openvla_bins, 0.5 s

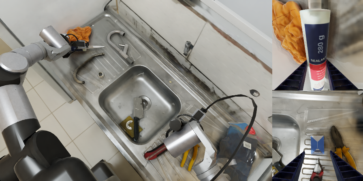R 225 175 842, 29 3 96, 73 64 -24, 62. L -394 -247 1052, -15 -15 98, 3 99 15, 45. Camera 925, 0 -36 -93

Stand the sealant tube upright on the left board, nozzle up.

128 128 128 128 128 128 156 133 126 105 132 135 123 0
